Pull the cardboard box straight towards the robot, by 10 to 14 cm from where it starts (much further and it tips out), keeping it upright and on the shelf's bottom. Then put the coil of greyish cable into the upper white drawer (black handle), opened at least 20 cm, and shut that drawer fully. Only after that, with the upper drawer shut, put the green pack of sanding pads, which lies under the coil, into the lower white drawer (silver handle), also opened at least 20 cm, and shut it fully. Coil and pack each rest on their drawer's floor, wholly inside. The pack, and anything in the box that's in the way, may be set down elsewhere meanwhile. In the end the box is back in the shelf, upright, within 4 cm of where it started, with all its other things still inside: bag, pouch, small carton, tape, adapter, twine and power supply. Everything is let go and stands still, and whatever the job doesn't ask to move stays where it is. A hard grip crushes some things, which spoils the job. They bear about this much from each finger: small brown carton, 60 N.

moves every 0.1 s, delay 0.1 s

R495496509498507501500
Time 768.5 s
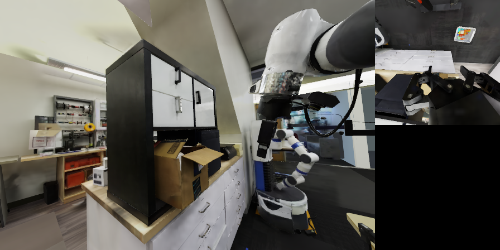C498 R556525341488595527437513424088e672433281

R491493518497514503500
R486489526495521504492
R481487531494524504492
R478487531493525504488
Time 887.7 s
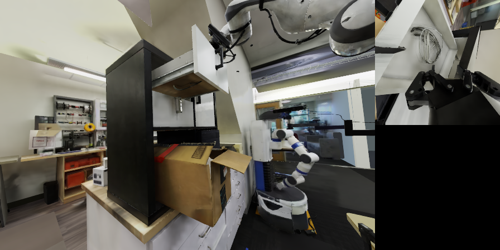C498 R510416408423564499436423502072e626438330

R509474482499524497500
R511477480499526495500
R511479481498526494500
R510489487499519495500
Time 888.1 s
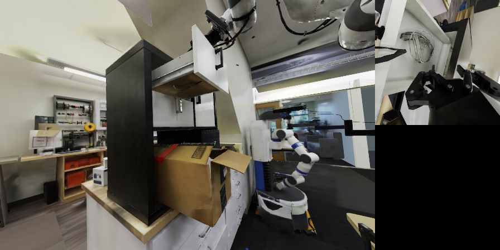C498 R510407405424564514438423515072e628436326

R509496494499512496500
R507501500500507497500
R507503503501506497500
R507503503501505497500
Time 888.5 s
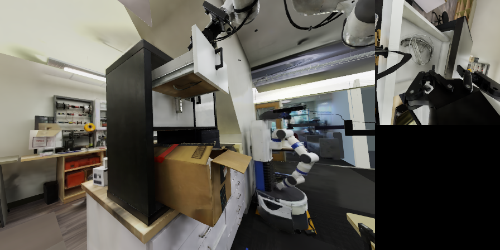C498 R511403401428565522439424524072e628434323

R506503502501505497500
R505502500501503498500
R503501497
R502500496
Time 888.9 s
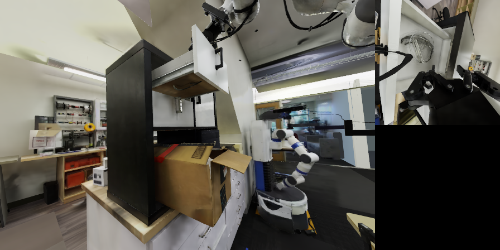C498 R512404403430567525438425525072e628434322

R502501497
R502502498
R502502499
R501502500
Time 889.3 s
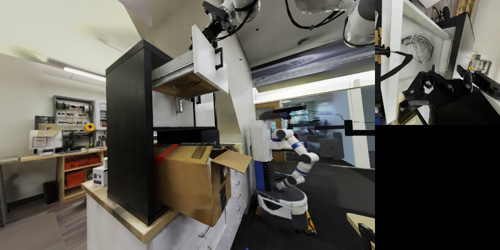C498 R513403402430567526438426525072e629434322

hold
hold
hold
hold
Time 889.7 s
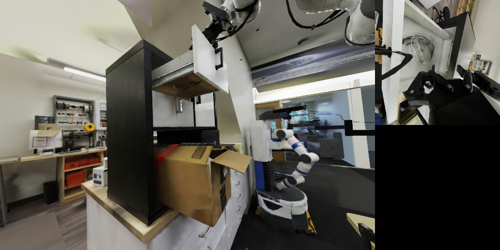C498 R513404402430567525438426526072e630434321

hold
R510497493501504501481
R520495485502507502481
R530494476502510504464
R537495468502510504480
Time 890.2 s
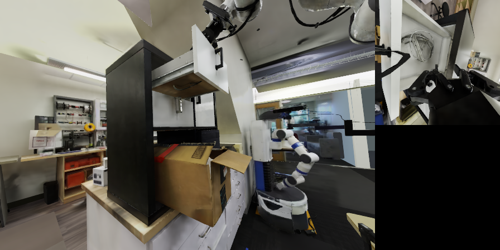C498 R515402402431565531441424526053e633432318

R542498466501511504464
R544500468501511504480
R545504471501510504467
R546507474501509505482
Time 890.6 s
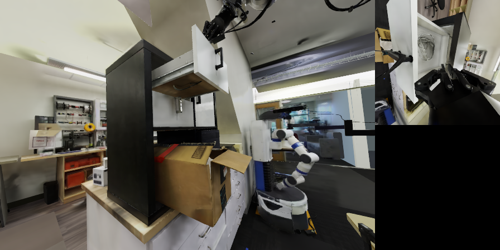C498 R525399392432561541447421529017e649429307

R534508484500507503485
R536511487500506503500
R539511489501505504500
R538510492501504504500
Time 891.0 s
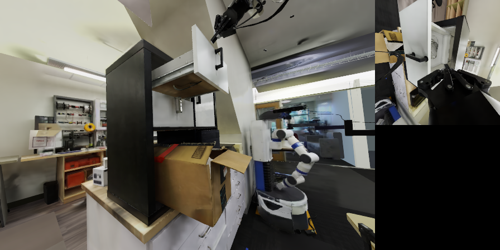C498 R535400384432558545451418530000e663429299

R543512489501504504500
R546512487501504504500
R546511487501503504500
R531522494501503504500
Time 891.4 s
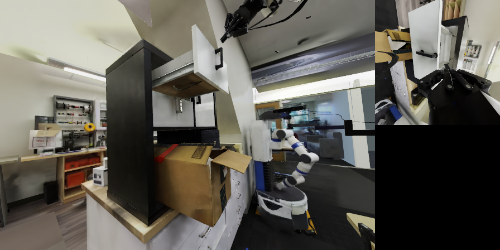C498 R544403381431555547453416529000e673431292

R516533502501503504500
R503542510501503503500
R494545516501503503500
R490543519501503502500
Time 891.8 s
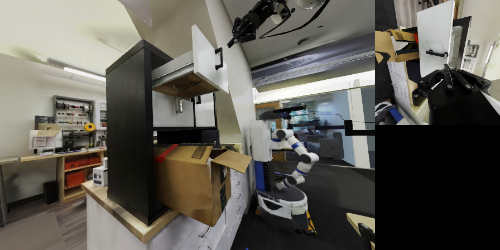C498 R550414378429551548457414528000e683435286

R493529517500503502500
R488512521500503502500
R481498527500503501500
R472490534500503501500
